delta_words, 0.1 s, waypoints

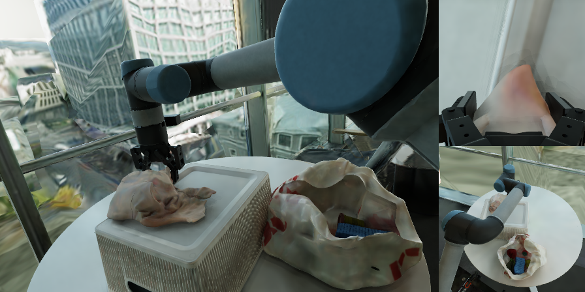R -189 292 624, 1 100 0, 95 -1 -30, 64. Camera 471, -4 33 94, 99 12 0

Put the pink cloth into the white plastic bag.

R away 1 tipaway 0 close 40
